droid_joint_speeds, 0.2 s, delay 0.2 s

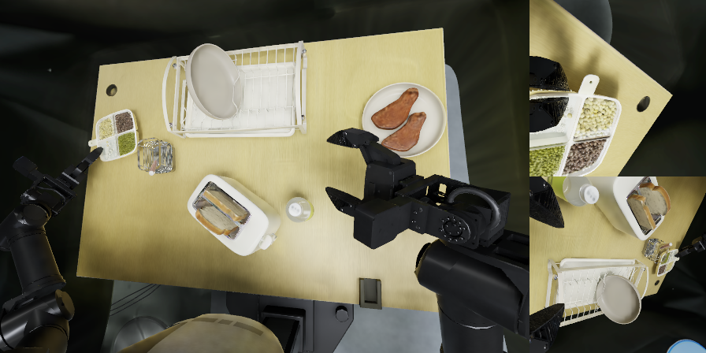R joints 4 -33 -16 -135 8 15 85, 390 -185 310, 36 71 -61, 88 -3 48, 92. L joints -8 39 26 -64 41 48 -25, 489 596 53, 78 -8 -62, 28 -85 45, 6. Camera 300 -199 852, 12 24 -97, 3 -97 -23

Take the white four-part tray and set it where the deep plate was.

[0.01, -0.50, 0.55, -0.08, -0.42, -0.50, -0.15, 0.00, 0.00, 0.00, 0.00, 0.00, 0.00, 0.00, 0.00, 1.00]
